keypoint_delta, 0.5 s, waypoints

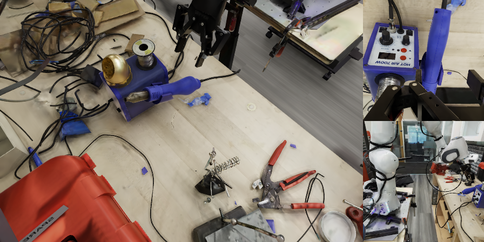R 14 475 421, -34 86 -38, 71 -3 -70, 64. Camera 653, -1 89 46, 100 1 0

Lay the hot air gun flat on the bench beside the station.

R504519480518511539495517531
